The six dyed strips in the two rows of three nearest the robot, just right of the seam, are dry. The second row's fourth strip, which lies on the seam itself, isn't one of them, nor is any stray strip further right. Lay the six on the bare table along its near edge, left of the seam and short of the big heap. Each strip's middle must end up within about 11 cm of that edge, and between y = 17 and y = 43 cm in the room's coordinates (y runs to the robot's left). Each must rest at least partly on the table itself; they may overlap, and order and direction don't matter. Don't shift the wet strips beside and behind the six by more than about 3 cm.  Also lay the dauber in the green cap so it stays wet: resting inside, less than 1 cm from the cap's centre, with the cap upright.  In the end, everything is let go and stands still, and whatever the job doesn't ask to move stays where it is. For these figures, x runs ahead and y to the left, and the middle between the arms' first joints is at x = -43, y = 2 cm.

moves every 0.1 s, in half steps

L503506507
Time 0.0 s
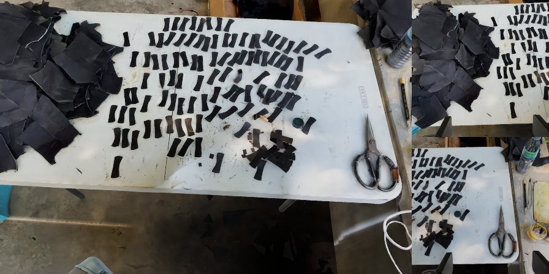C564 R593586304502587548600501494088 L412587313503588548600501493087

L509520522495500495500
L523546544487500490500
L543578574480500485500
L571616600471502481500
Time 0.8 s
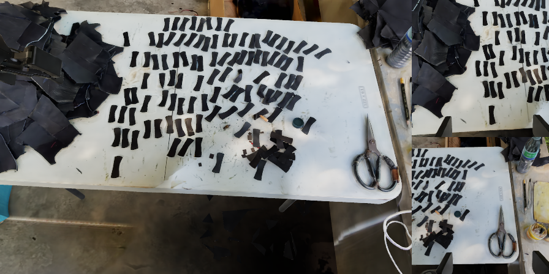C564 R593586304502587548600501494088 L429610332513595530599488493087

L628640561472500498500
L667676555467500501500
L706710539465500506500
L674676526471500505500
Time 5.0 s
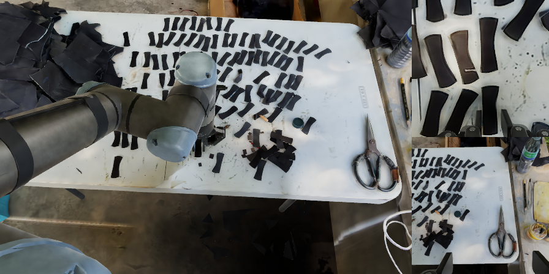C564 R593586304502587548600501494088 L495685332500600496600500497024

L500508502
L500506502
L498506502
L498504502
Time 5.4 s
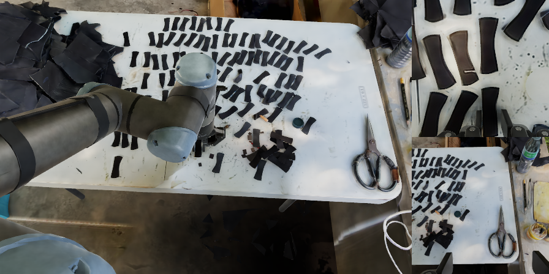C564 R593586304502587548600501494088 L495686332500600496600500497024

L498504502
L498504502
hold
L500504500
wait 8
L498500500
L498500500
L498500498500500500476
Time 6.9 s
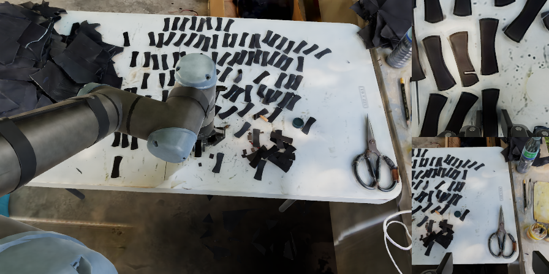C564 R593586304502587548600501494088 L495686332500600496600500497024

L498500498500500500476
L498500498500500500476
hold
L498494498500500500484
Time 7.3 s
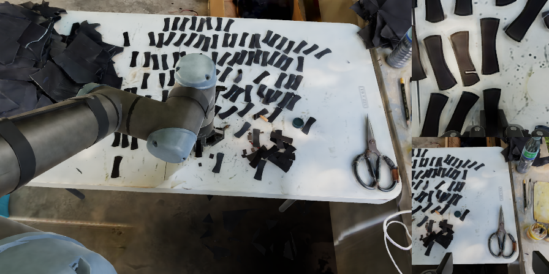C564 R593586304502587548600501494088 L495686332500600496600500497017

L498494500500500500484
L498494500500500500484
L500494500
L500496500
L500496502
L500496502
L500486502
L500474502
L500466502
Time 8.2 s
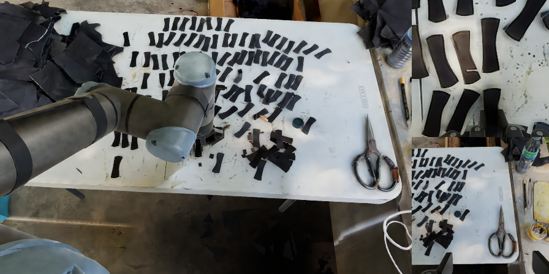C564 R593586304502587548600501494088 L494684332500600496600500497017

L500460500
L500468500
L500478500
L500488500
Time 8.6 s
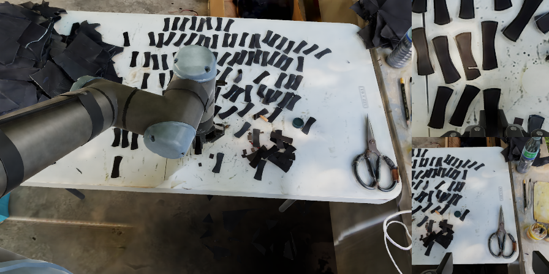C564 R593586304502587548600501494088 L494680332500600496600500497017

L500494500
hold
hold
hold
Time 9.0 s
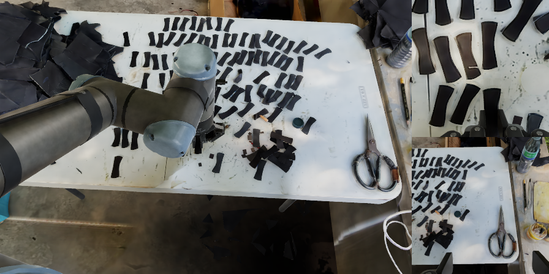C564 R593586304502587548600501494088 L494679332500600496600500497017

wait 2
L481502503
L429500511
L354498515
L275496511500502500490
L209496494
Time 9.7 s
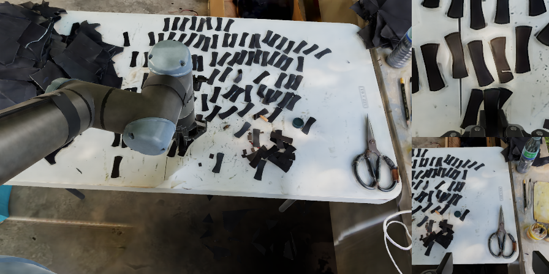C564 R593586304502587548600501494088 L480679334500600497600500497017

L257498488
L239500462
L239504438500504500490
L294504443
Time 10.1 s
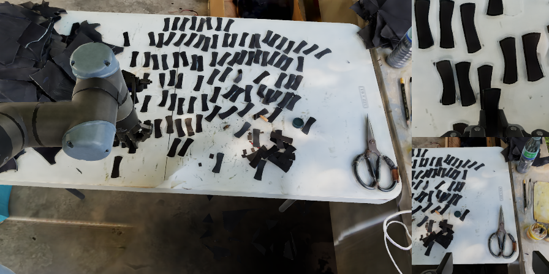C564 R593586304502587548600501494088 L448679331500600497600500496017

L299506427
L326508422
L359508429
L401506446
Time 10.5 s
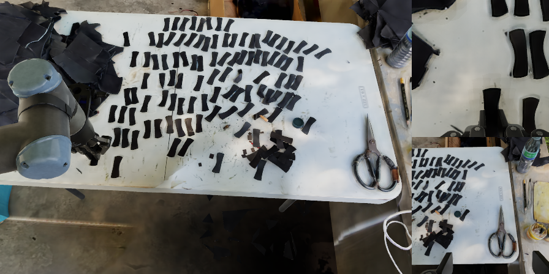C564 R593586304502587548600501494088 L426680323500600497600500495017

L441504466
L469502481
L485502490
L495500495
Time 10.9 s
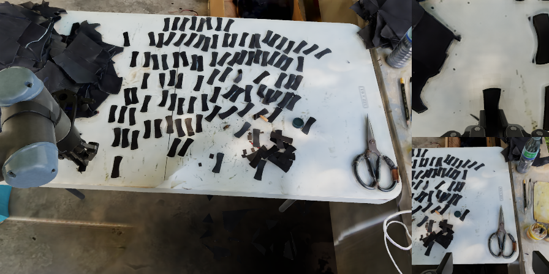C564 R593586304502587548600501494088 L420680320500600497600500495017

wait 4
L500506500
L500512500
L500518500
L500522500
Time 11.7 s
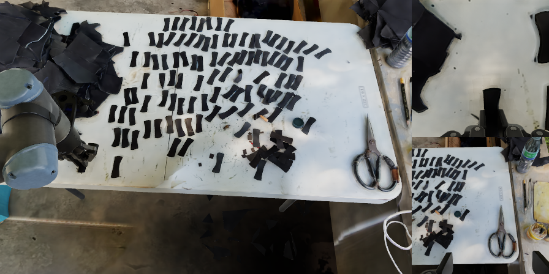C564 R593586304502587548600501494088 L420681319500600497600500495017

L500518500
L500518500
L500518500
L500516500
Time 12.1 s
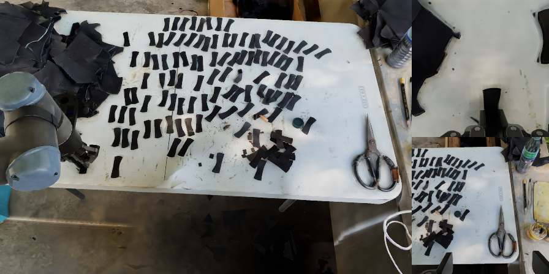C564 R593586304502587548600501494088 L420683319500600497600500495017

L500514500
L500514500
L500510500500500500514
L500506502500500500508
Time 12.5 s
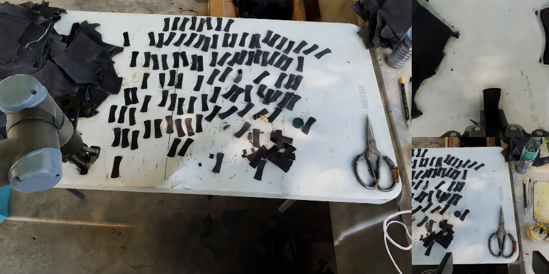C564 R593586304502587548600501494088 L420685319500600497600500495017

L500504502500500500508
L500502502498500500508
hold
hold
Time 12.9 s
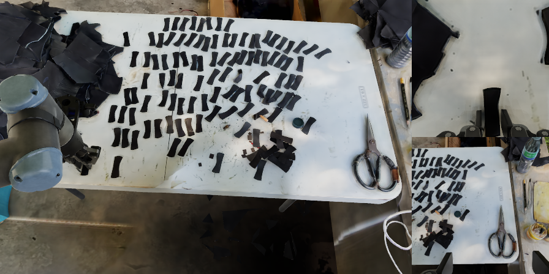C564 R593586304502587548600501494088 L420685319500600496600500495024

hold
hold
hold
hold
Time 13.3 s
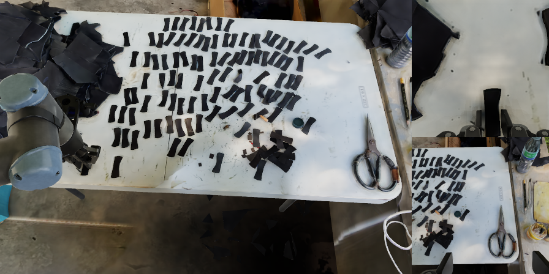C564 R593586304502587548600501494088 L420685319500600496600500495024

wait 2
L500492500
L500482500
L500474500
L500468500
L500474500
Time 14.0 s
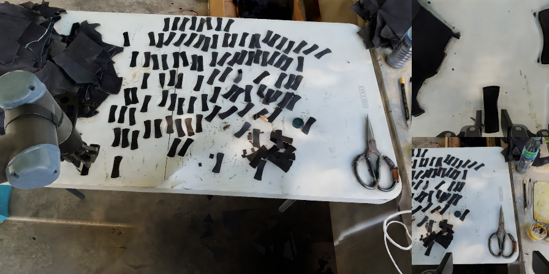C564 R593586304502587548600501494088 L420683319500600496600500495024

L500482500
L500488500
L500494500
hold
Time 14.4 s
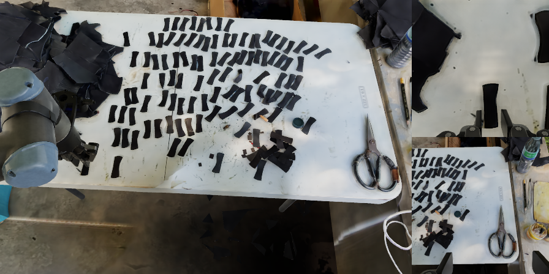C564 R593586304502587548600501494088 L420681319500600496600500495024

hold
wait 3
L515502508502504500500
L554500527502512500500
L614498549500526498500
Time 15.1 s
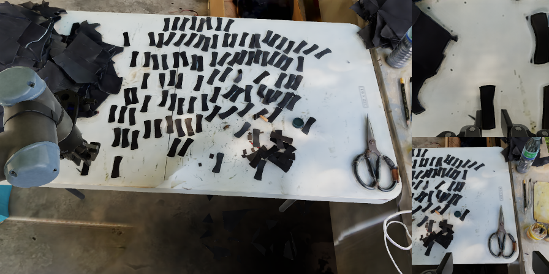C564 R593586304502587548600501494088 L422681321500600496600500493024

L684498568500540498500
L750498572500552498500
L714500554500544498500
L747502539498548498500
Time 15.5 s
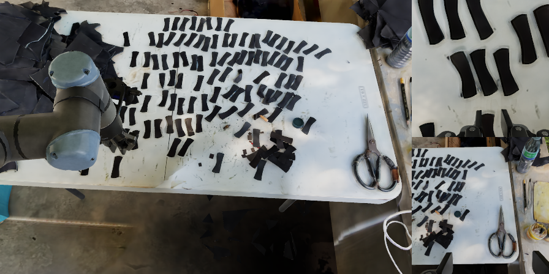C564 R593586304502587548600501494088 L446680329500600497597499475024

L758504519498548498500
L705504508498538498500
L701506496498536500500
L660506489500528500500
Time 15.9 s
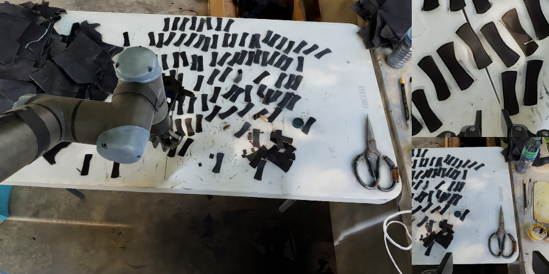C564 R593586304502587548600501494088 L473680331500600496591499459024

L613506490500520500500
L572504491500512500500
L539502494500506500500
L519502497
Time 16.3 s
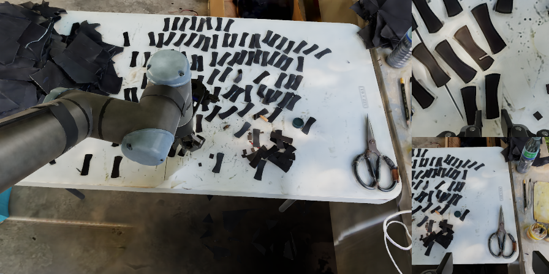C564 R593586304502587548600501494088 L483681330500600497588499453024

L509502497
L504502499
hold
hold
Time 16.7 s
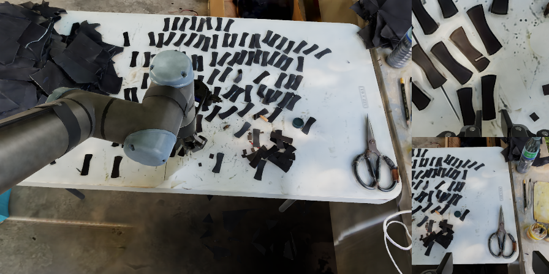C564 R593586304502587548600501494088 L484681330500600497588499453024

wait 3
L499502504
L503506509
L504508511
L506510513
L504508511
L504508511
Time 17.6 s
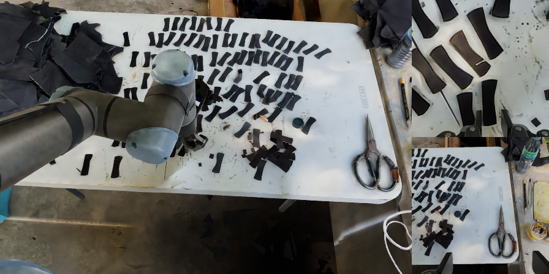C564 R593586304502587548600501494088 L485682331500600496588499453024

L505508509
L505508509
L505508509
L505506507
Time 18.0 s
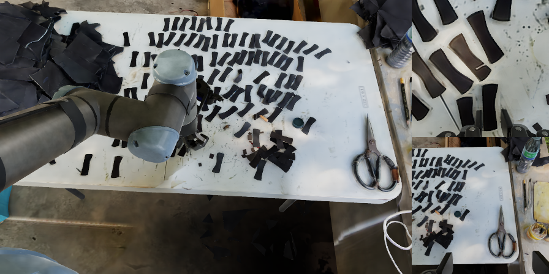C564 R593586304502587548600501494088 L485683332500600496588499453024

L505506507
L505504507
L503506505
L503506505
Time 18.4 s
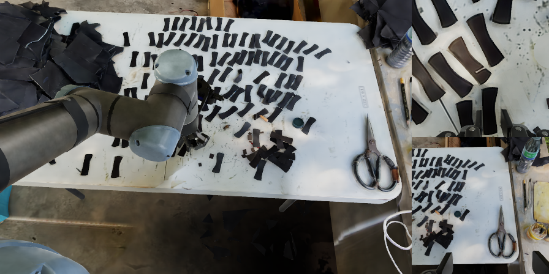C564 R593586304502587548600501494088 L486684332500600496588499453024

L501506504
L501506504
L501506504
L503508505
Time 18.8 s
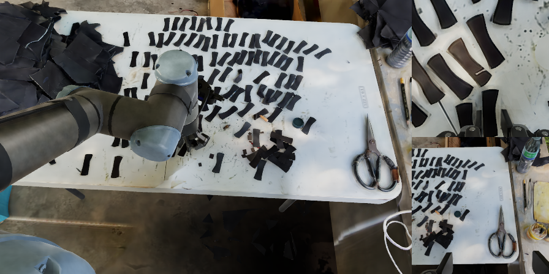C564 R593586304502587548600501494088 L486685333500600496588499453024

L502508502
L502508502
L502506500
L502504500
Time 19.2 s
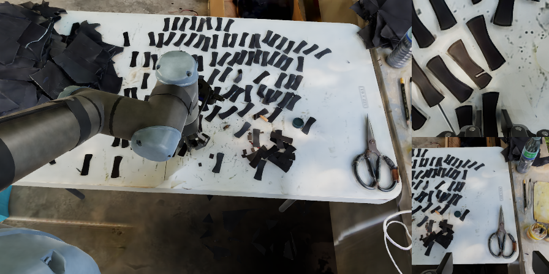C564 R593586304502587548600501494088 L486686333500600496588499453024

hold
hold
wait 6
L500500500500500500476
L500500500500500500476
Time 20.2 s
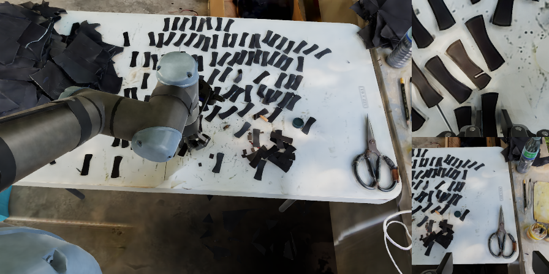C564 R593586304502587548600501494088 L486686333500600497588499453024

L500500500500500500476
hold
L500500500500500500484
L500500500500500500485
L500500500500500500485
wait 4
L500490500
L500478500
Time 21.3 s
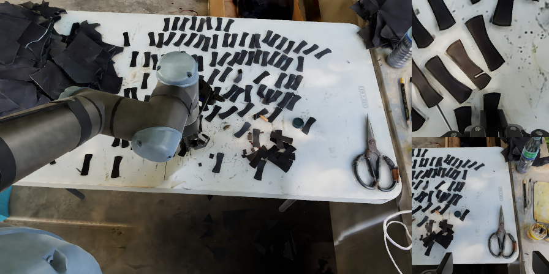C564 R593586304502587548600501494088 L486686333500600497588499453016

L500468500
L500458502
L500464502
L500474502
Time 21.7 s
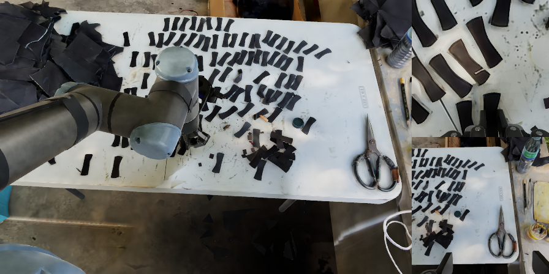C564 R593586304502587548600501494088 L486683333500600496588499453016

L500484502
L500490502
L500494502
L500494502
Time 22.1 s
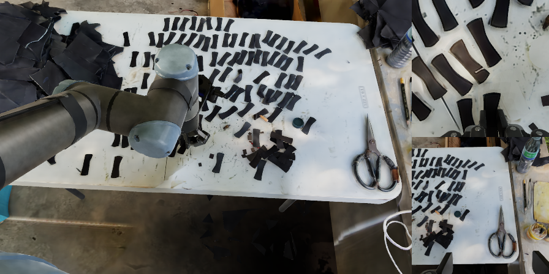C564 R593586304502587548600501494088 L486681333500600496588499453016

hold
hold
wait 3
L482502501500496500490
L431500503500488500490
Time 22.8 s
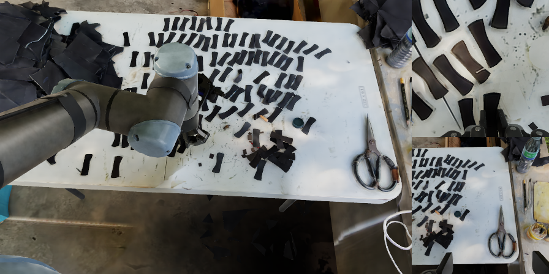C564 R593586304502587548600501494088 L486680333500600497588499453016

L362498500500474500490
L291496487500460502490
L238496468500448502490
L284498468500456502490
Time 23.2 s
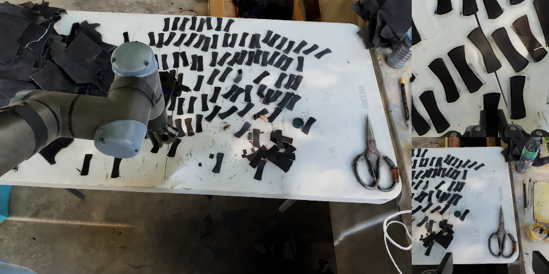C564 R593586304502587548600501494088 L464680333500600497594499466016

L276500446500454502490
L286504431500452502490
L300506421500454502490
L337506427500460502490
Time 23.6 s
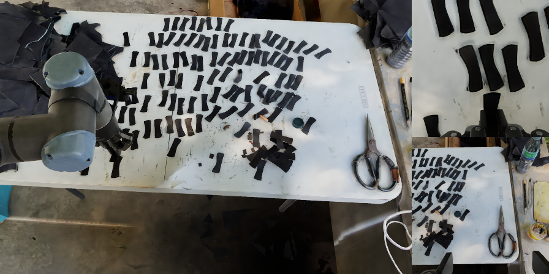C564 R593586304502587548600501494088 L438680326500600497599500485016

L389506446500472500490
L435504465500484500490
L467504480500492500490
L485502490
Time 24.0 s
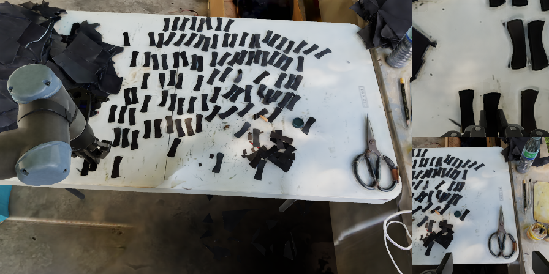C564 R593586304502587548600501494088 L428680321500600497600500494016

L495502495
L499502496
hold
hold
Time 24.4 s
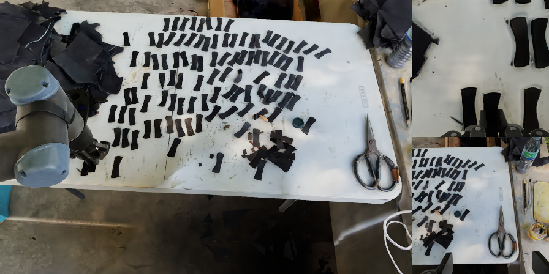C564 R593586304502587548600501494088 L427680320500600497600500495016

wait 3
L500506502
L500510502
L500516500
L500522500
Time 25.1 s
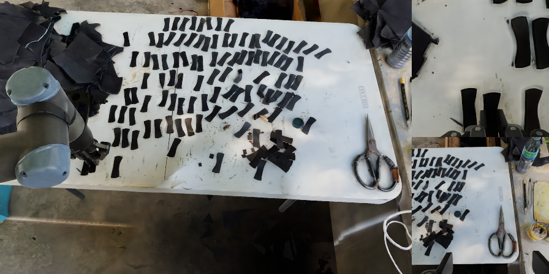C564 R593586304502587548600501494088 L427681320500600497600500495016

L500518500
L500518500
L500518500
L500516500
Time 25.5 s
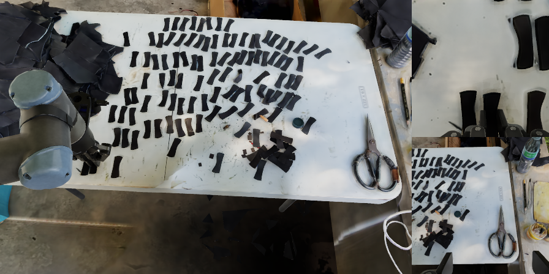C564 R593586304502587548600501494088 L427683320500600497600500494016

L500514498
L500512498
L500510498500500500514
L500506500500500500511
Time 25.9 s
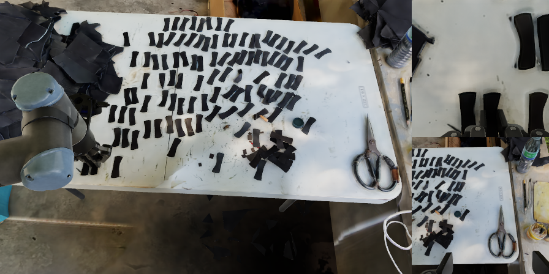C564 R593586304502587548600501494088 L427685320500600497600500494016

L500504500498500500511
L500504500498500500511
hold
hold
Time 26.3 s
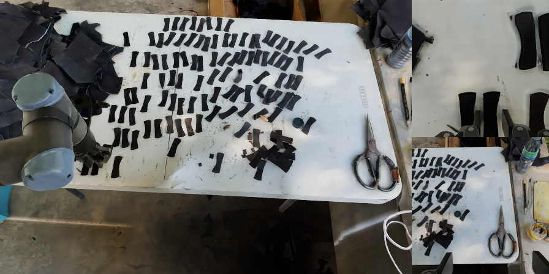C564 R593586304502587548600501494088 L427685320500600496600500494027

hold
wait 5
L502490500
L500480500
L500472500
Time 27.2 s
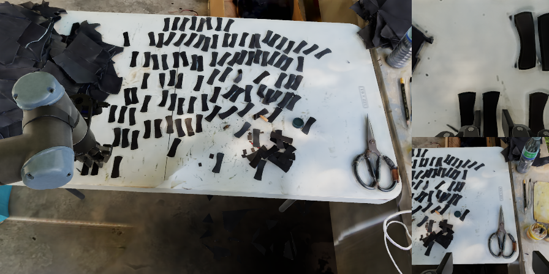C564 R593586304502587548600501494088 L427685320500600496600500494027

L500466500
L500474500
L500482500
L500488500
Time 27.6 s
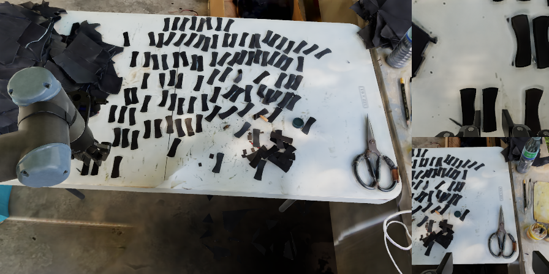C564 R593586304502587548600501494088 L427681320500600496600500494027

L500494502
L500496502
hold
hold
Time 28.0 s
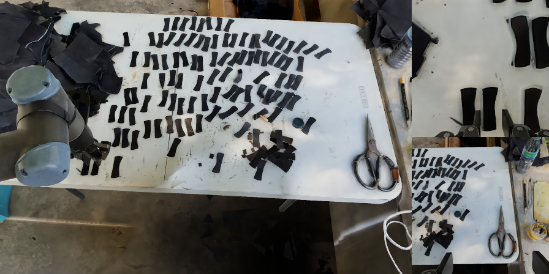C564 R593586304502587548600501494088 L427681320500600496600500494027

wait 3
L519500507500502500500
L569498527500510500500
L640498549500522500500
L717500561500532498500
L775502556500538498500
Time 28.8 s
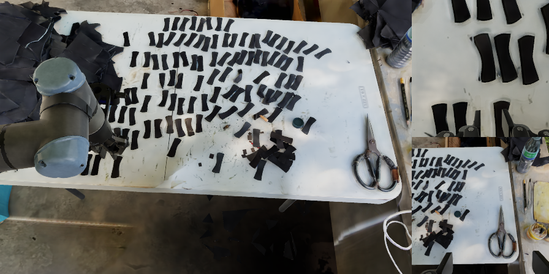C564 R593586304502587548600501494088 L441680326500600496599500487027

L729502539500532498500
L730504520500530498500
L683506507500524500500
L632506501500516500500
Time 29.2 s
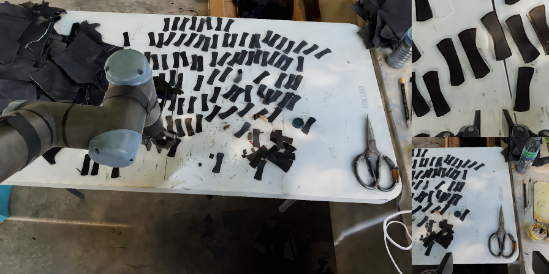C564 R593586304502587548600501494088 L468680329500600497597499474027

L585504497498510500500
L547504497
L523502498
L511502498
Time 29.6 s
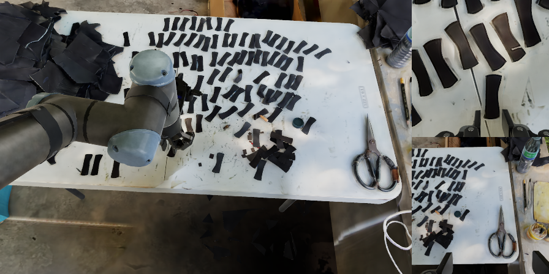C564 R593586304502587548600501494088 L476681329500600496596499471027

L504502499
hold
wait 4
L499504504
L501506508
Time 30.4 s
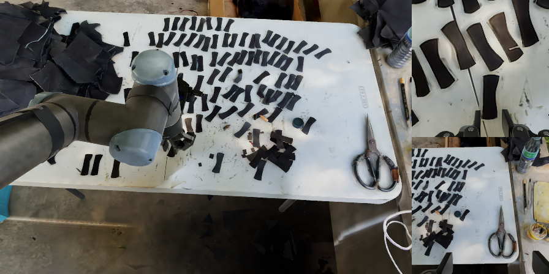C564 R593586304502587548600501494088 L477681329500600496596499471027

L502508511
L502508514
L502508512
L502508512
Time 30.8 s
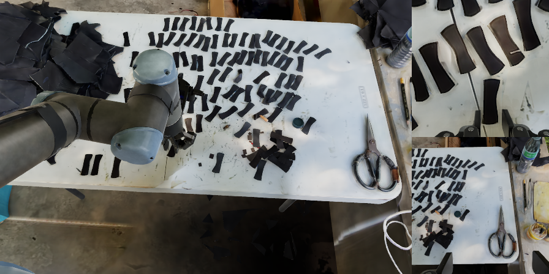C564 R593586304502587548600501494088 L477682330500600496596499471027

L502508511502502500500
L502508511
L503508509
L503508509
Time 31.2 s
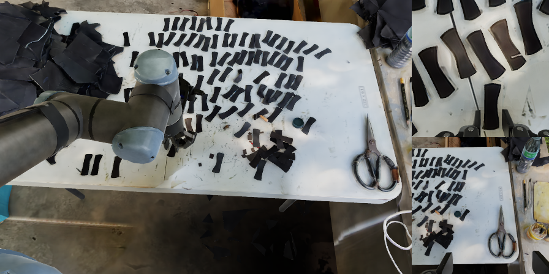C564 R593586304502587548600501494088 L477683331500600496596499471027

L503506507
L503504507
L501504504
L501506504
